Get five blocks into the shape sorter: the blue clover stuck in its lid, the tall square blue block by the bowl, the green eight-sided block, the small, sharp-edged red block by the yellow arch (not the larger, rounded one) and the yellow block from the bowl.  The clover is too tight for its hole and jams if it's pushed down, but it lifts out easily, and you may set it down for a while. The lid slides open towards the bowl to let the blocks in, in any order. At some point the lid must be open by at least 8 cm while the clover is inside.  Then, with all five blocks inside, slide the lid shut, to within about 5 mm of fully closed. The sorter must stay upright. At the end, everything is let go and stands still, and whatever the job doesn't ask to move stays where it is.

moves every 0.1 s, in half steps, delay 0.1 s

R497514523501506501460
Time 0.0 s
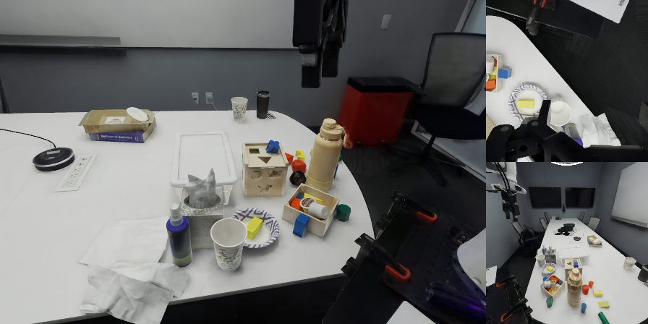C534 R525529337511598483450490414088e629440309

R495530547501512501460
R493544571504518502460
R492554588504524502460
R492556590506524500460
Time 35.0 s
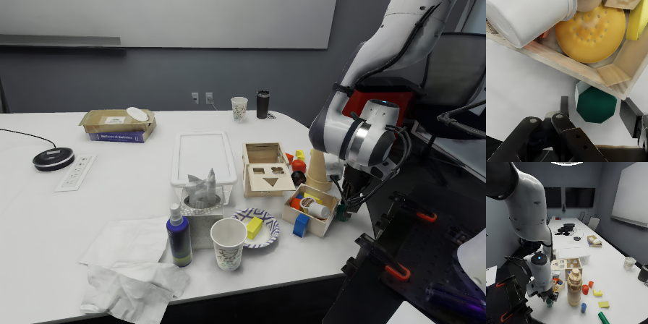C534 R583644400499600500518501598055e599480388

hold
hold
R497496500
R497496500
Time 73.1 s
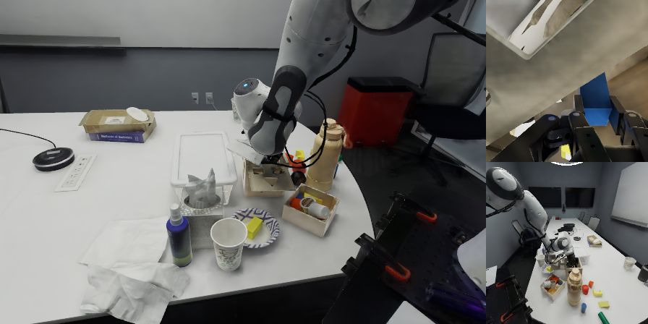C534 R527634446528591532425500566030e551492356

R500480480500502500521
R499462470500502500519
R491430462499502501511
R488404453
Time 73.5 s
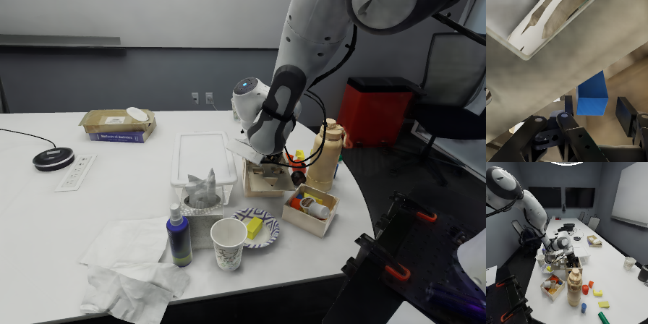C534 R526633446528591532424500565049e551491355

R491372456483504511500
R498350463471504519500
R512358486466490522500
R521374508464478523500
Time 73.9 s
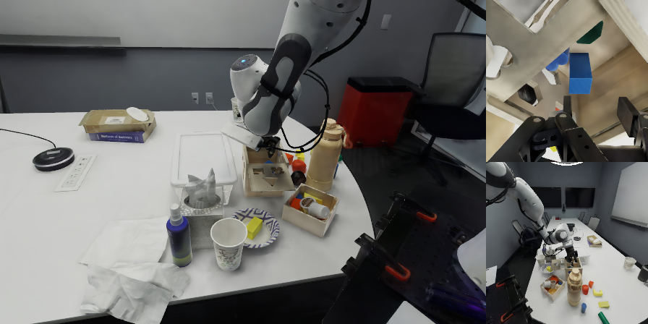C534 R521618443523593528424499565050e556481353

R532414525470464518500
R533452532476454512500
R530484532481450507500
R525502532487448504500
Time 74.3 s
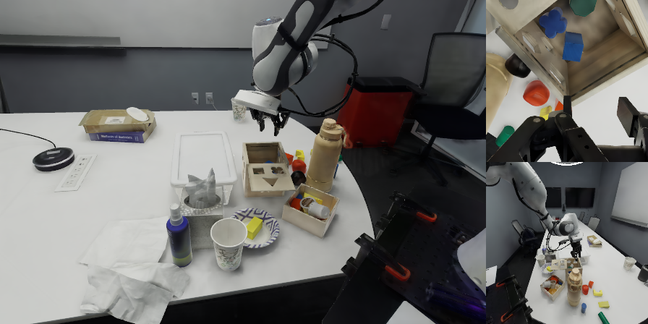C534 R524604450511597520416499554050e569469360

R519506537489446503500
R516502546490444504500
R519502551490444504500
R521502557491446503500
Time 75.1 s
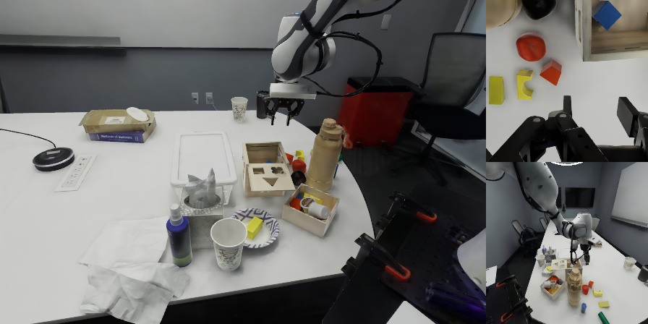C534 R536603465500599513400500497050e583470374

R543518533490446498500
R543524528490444498500
R538540522490444496500
R532554519490444496500
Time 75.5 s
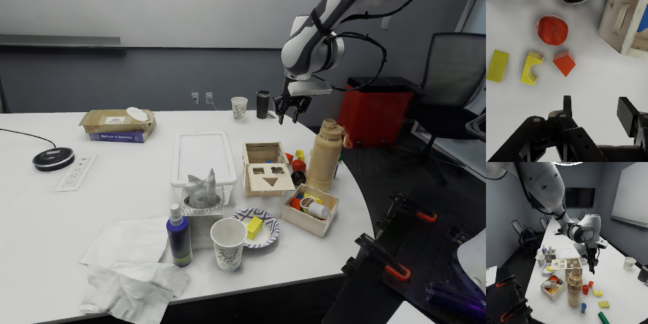C534 R544604471497600509405500470050e589472379

R525574518490444496500
R519590517492444494500
R515602516492446494500
R508604514494452494500
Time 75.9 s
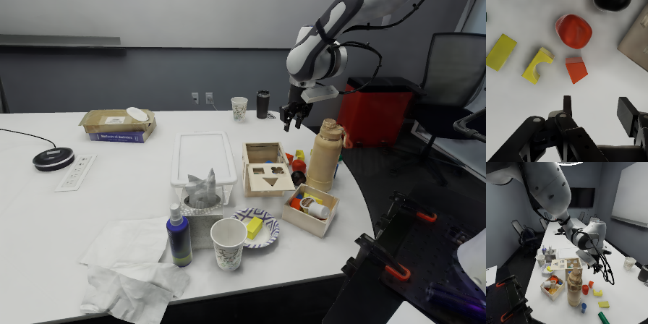C534 R549613472497600504417500444050e593478385

R501594513494460494500
R497580511496468496500
R494566511497474497500
R494554511497478497500
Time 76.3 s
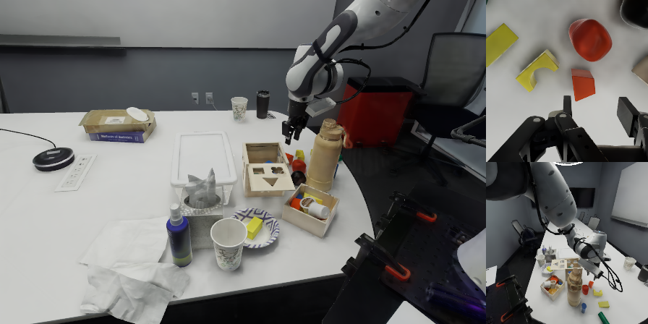C534 R550626473498600501430500429050e593487390

R496546510499482499500
R496538510499486499500
R496534507499490499500
R496530507499490499500
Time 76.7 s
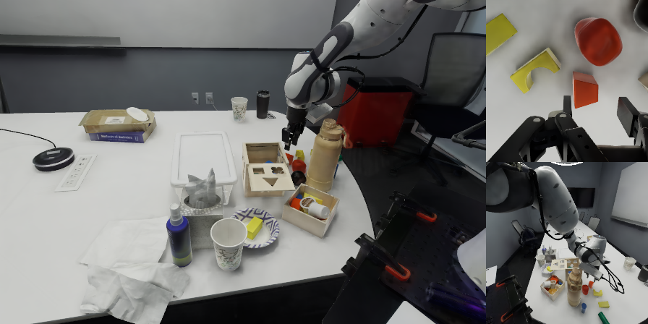C534 R550632473499600500436499423050e593492392

R497528506499490499500
R497528506499490499500
R498526504500492497500
R497522503
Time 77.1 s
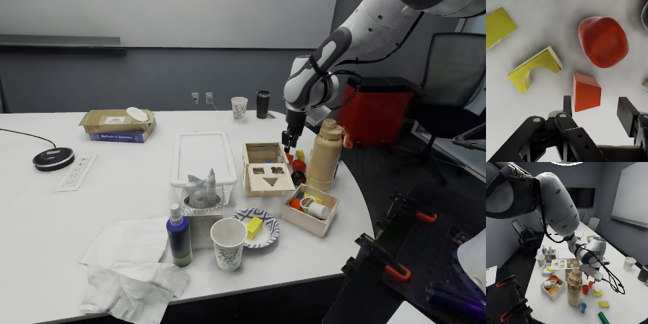C534 R550635474499600500440499420050e593495393

R497516503
R496512504
R496508504
R496508504
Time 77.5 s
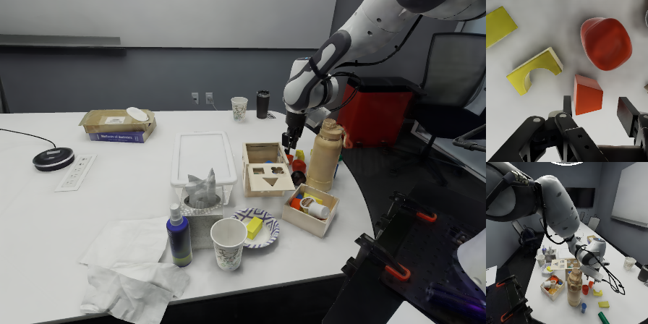C534 R550636474499600500441499419050e593496394

R496508501
R500506500
R501504499
hold
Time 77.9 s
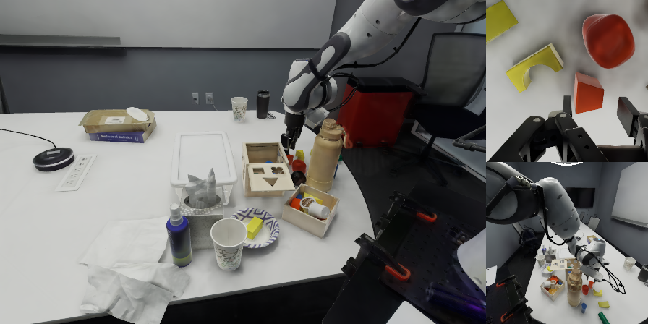C534 R549637474500600500442500418050e593497394

hold
hold
hold
hold
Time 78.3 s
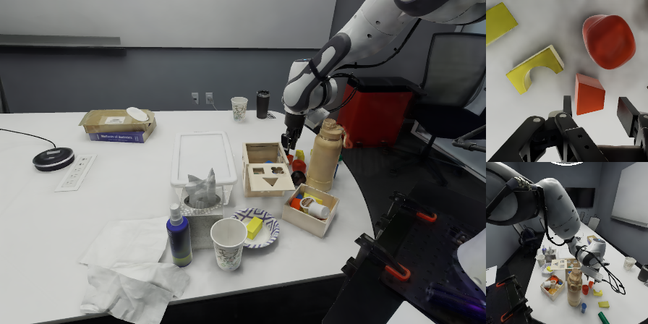C534 R550638474500600500441500419050e593498394

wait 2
R500510500
R500520500500502500500
R500520500
R500526503
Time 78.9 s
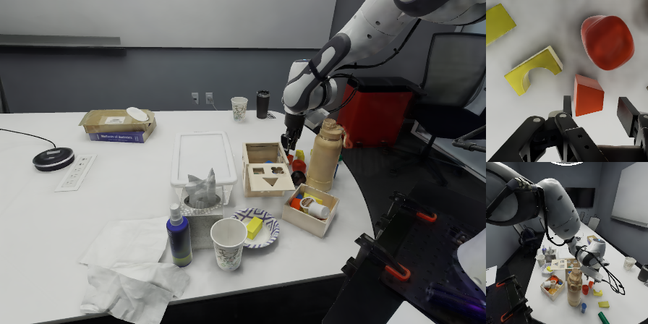C534 R550638474500600500441500419050e593498394

R498526504
R498526507
R498526507
R497526508
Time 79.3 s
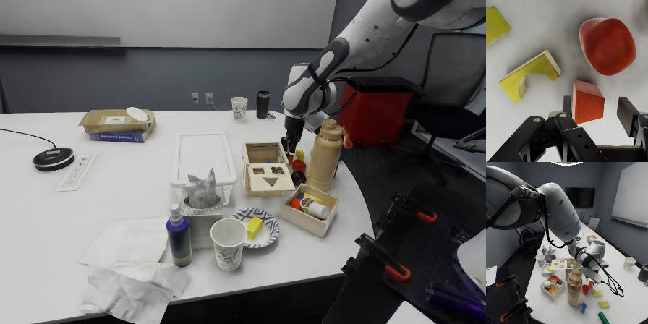C534 R550641473500600499440499420050e593500395

R497526508
R497520508
R497514508
R496510510
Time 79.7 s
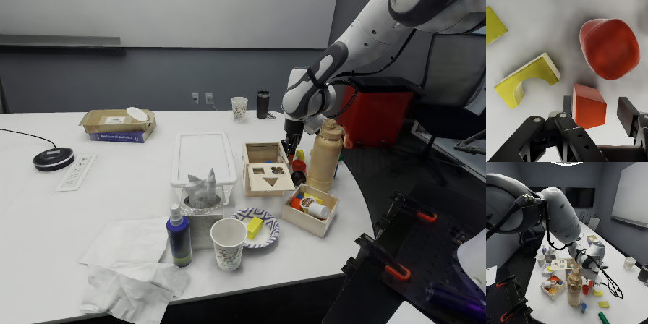C534 R550644473500600498440498420050e593502395

R496506510
R496506510
R497506508
R497506508
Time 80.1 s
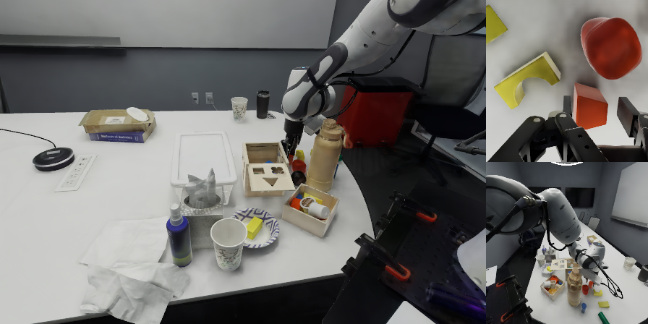C534 R550644473500600498440499420050e593503396

R497506506
R500504503
hold
hold
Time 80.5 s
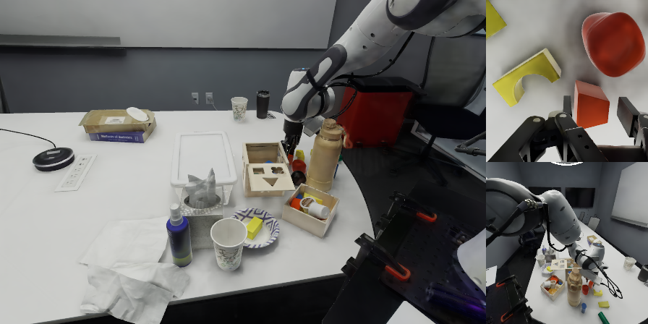C534 R549645474499600500440499420050e593504396

hold
hold
hold
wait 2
R500498500499502499460
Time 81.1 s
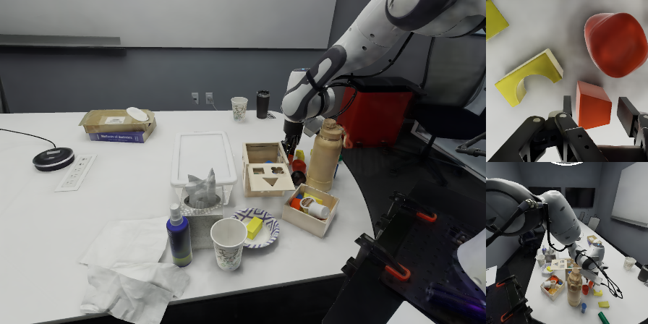C534 R550645474500600500441500420050e592504396

R500498500499502499460
R500498500499500499460
R500498497497500500462
R502500496497500500469
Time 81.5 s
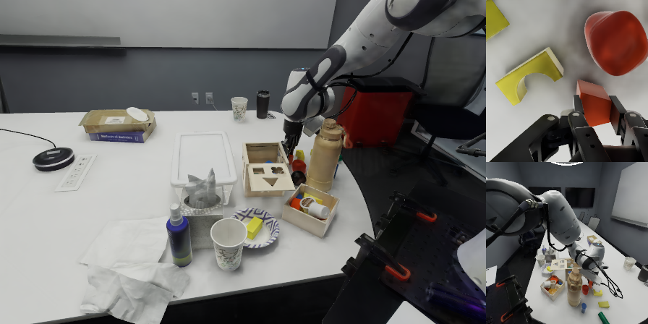C534 R549645475500600500440500420031e592504395

R503500497497500500469
R503500497497500500469
hold
hold
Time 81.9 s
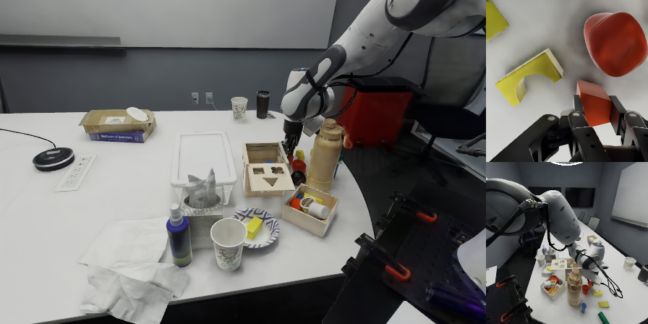C534 R550645474500600500440500420031e592504395

hold
hold
R502484496
R503468492
R493432487503500506490
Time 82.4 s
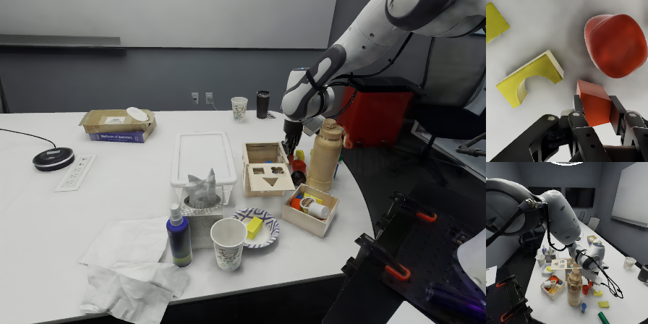C534 R550645474501600499440500420031e592503395

R481398483504502507490
R467364474505502511490
R457342467507504513490
R453334462508504514490
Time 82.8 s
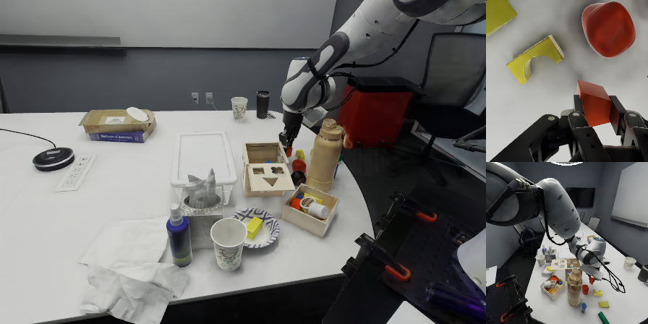C534 R546634476498600502440500420031e593496393

R454334461511504514490
R452344447511506514490
R451354434512506516490
R450400413511506517490
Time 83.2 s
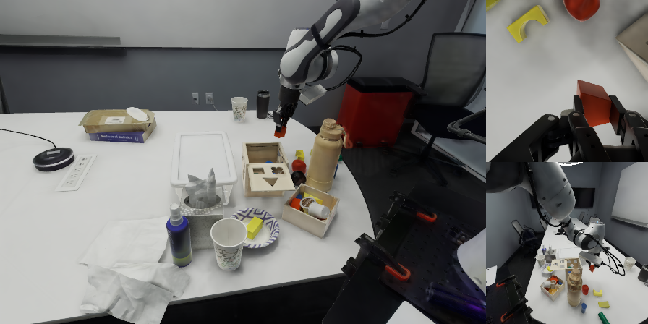C534 R537611475491599507438500421031e594481387

R454440397512506516490
R460474389512506516490
R472496381512506516490
R480502378511506514490
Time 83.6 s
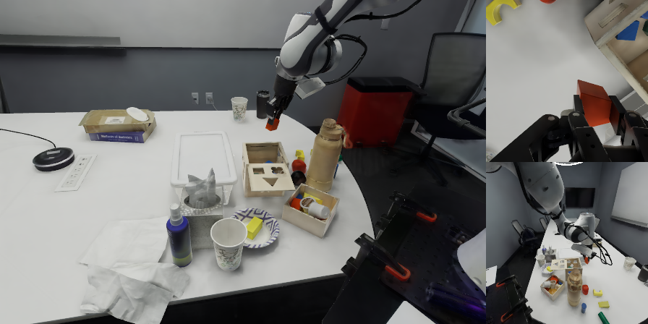C534 R528602464483598513437500422031e594471380

R490498382511506512490
R499490407510506510490
R506486420510506507490
R513484432508506506490
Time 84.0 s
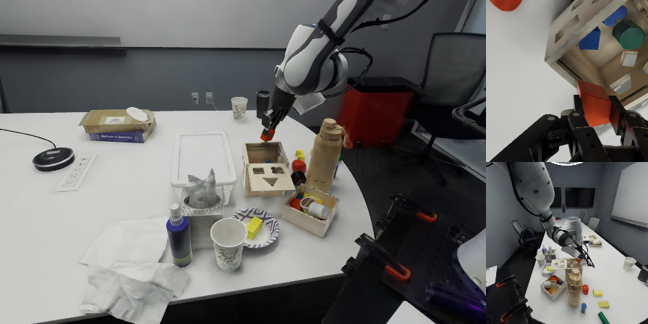C534 R523605450477596517436498424031e593467376

R516484438508504506490
R514484442508504506490
R514484451507504504490
R514484456507504504490
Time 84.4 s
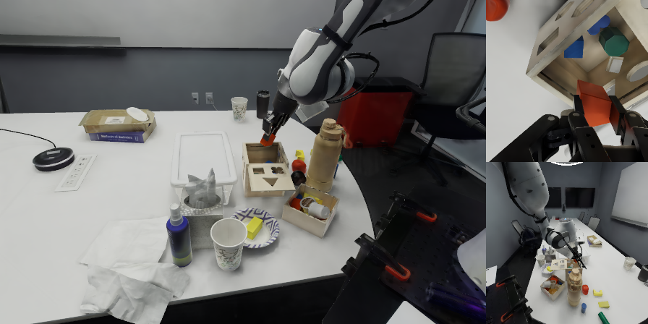C534 R523605444475595519434498424031e592465374

R511482462506502503490
R511482465506502503490
R509482466506502503490
R509482466506502503490
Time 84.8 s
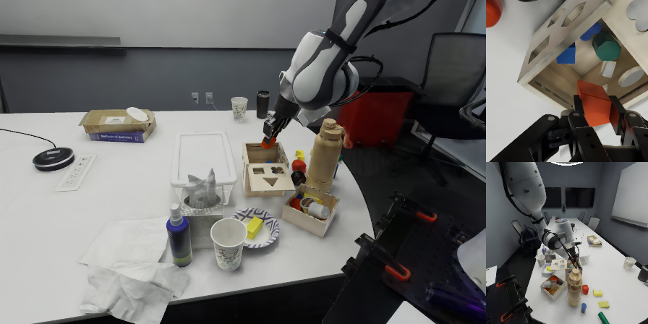C534 R524606440474594520434498425031e591464372

R511482471506502503490
R510482476506502503490
R512480483
R512480486
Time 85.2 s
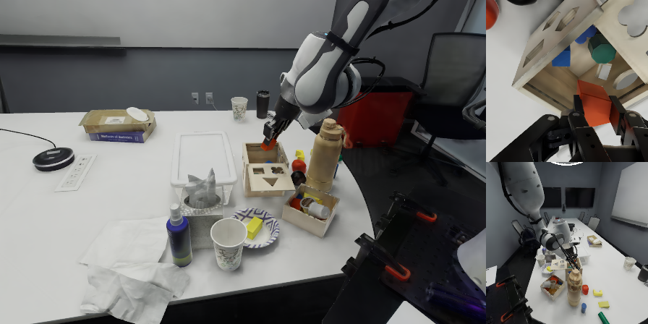C534 R524606438474594521434499425031e590463371

R510480487
R509482486
R509484486
R506488489
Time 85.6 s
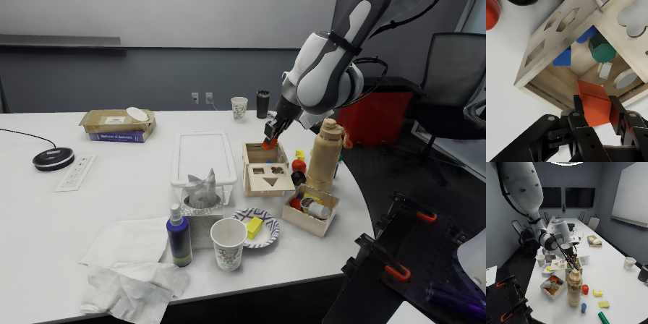C534 R524605437473594523434499425031e591462370

R503492494
hold
hold
R498504504
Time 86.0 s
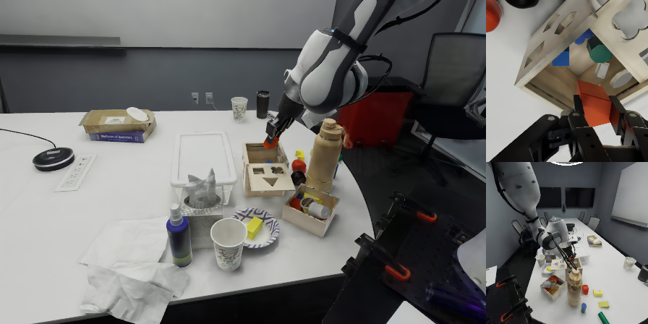C534 R525603435473593524433500426031e591460368

R497506503
R497506503
R497506503
R497506503
R497506503
R497506503
R497506503
R497504503
R497504503
R497502506
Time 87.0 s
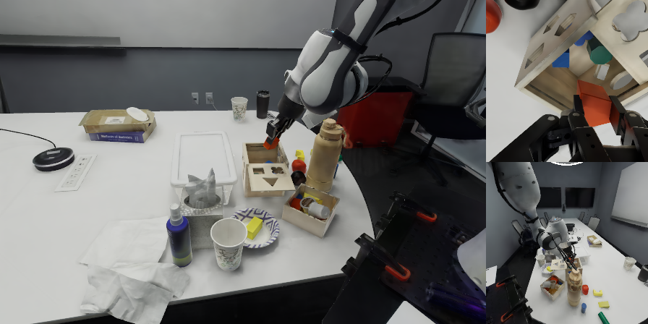C534 R525603435473593523433500425031e591460368

R497500506
R497498506
R498498504
hold
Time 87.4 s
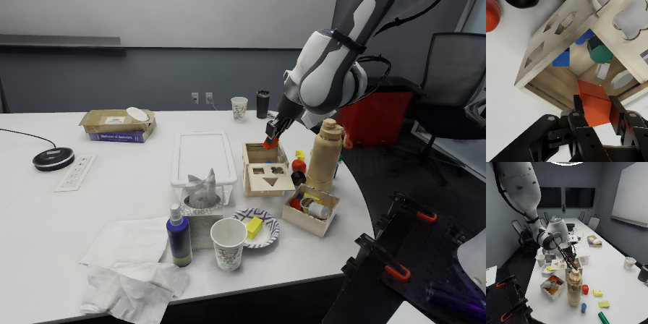C534 R525603436473593523433500425031e591461369

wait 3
R494518503
R490538507
R480564514
R470584521501500501490
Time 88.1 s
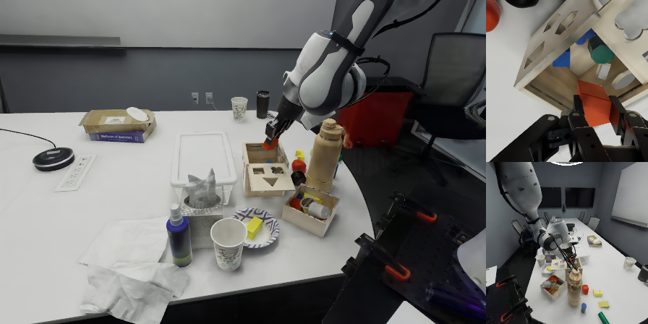C534 R525605436473593523433499425031e590463370

R467582520
R460584527
R455582534
R460564533
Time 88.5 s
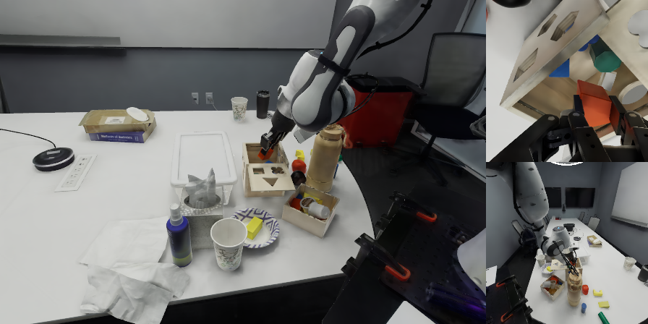C534 R521617438473593523433499425031e585471376

R464560532
R470556526
R474550522
R478542518
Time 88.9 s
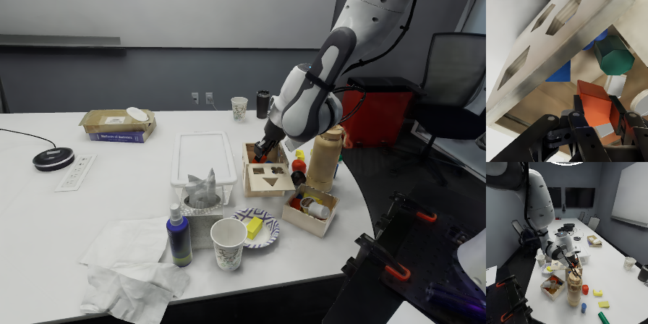C534 R517626442472593523433499425031e581480380

R483536514
R486530511
R489526508
R490522507
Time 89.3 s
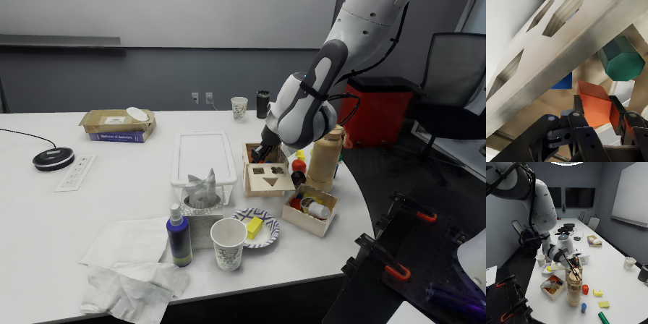C534 R516631444472593523433499425031e579485382

R490520504
R491520503
R491520503
R493514504
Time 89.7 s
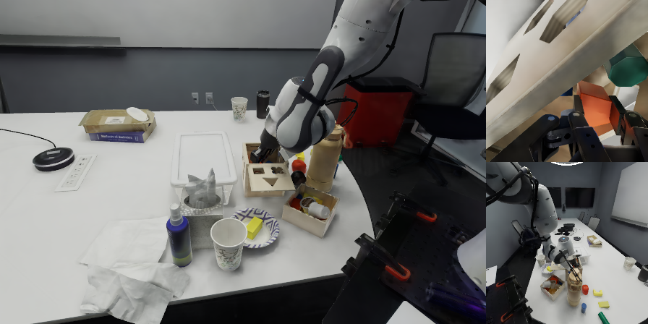C534 R515634444472593523433499425031e578488383

R494510503
R494504503
R494500503
R496498501
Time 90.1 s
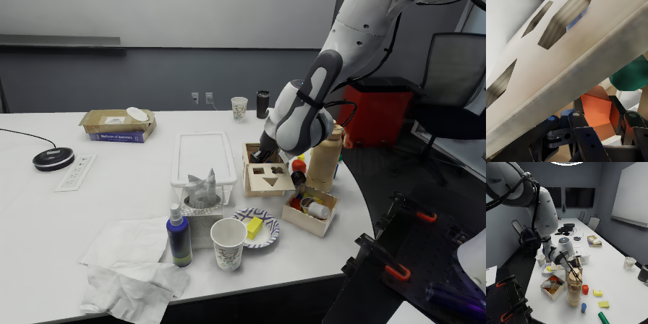C534 R515636444472593523433499425031e577490383

R496498501
R496500498
hold
hold
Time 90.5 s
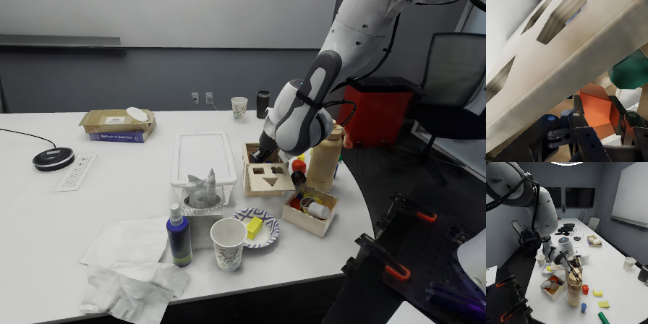C534 R514636444472593524433499425031e577490383

hold
hold
hold
hold
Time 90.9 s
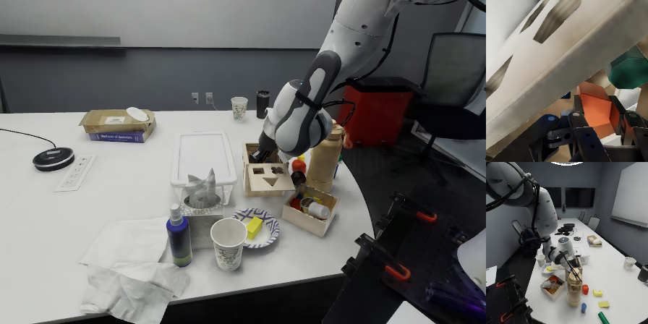C534 R514636444472593524434500425031e576490383

hold
hold
R503498497501500501514
R506498494501500501514
R514480486501500501514
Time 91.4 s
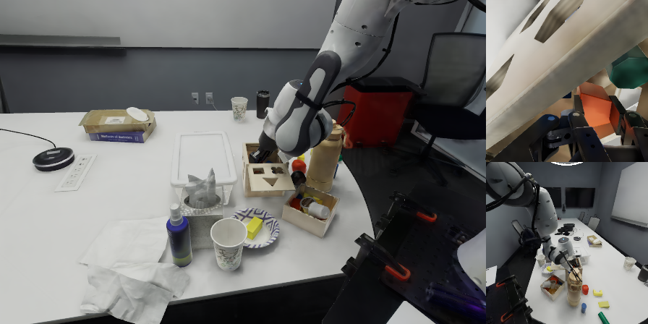C534 R514636444472593524433500425031e576490383

R523464475500500500507
R532432467
R541400458496500496500
R538362464488500487500
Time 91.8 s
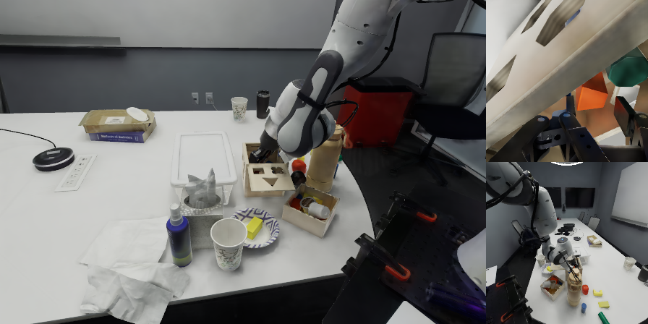C534 R515634444471592526433500425045e576489382

R536336468478500477500
R530366471479498478500
R521376447479510478500
R517398417478522480500
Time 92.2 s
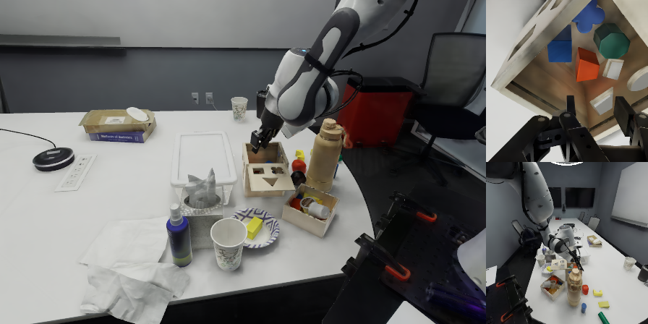C534 R516615444478595520432500426044e582473376

R510436386481534485500
R503460373486540491500
R510478386490536496500
R514488387492538497500
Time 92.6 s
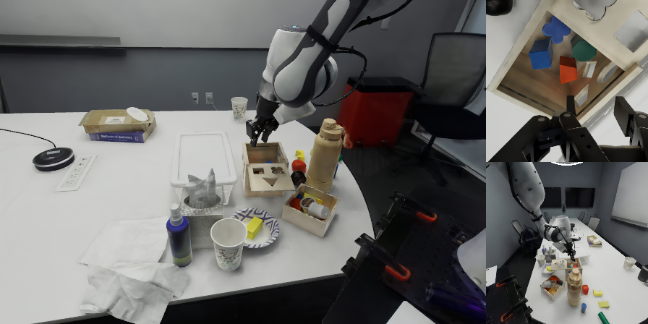C534 R514606433485598516422498437044e582464366

R517488393494542500500e481458419
R516484407497538500500e485462423
R512482400499540501500
R509482394499540501500
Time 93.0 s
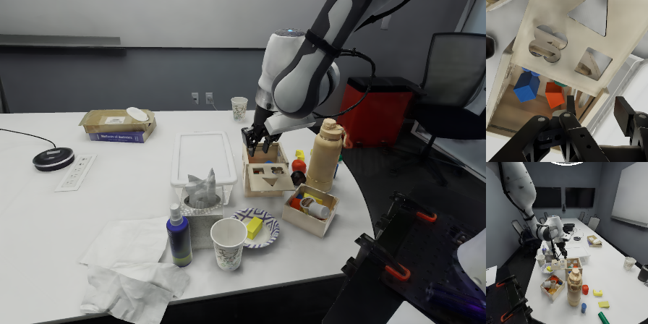C534 R513607421488598516413498451044e577461358

R512482403497538503500
R512484400497540503500
R511486398497544503500
R513488413497538503500
